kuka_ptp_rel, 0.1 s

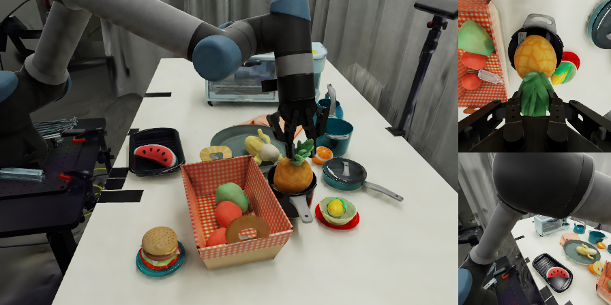R joints -212 -49 68 -124 -109 -129, 712 -379 173, 3 -41 -91, 100 9 0, 35. Camera 450 -928 542, 16 83 -54, 98 -19 0

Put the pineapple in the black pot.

PTP_REL {A1 0.01, A2 0.49, A3 0.54, A4 -1.01, A5 0.00, A6 0.01}
GRIP(0.0)
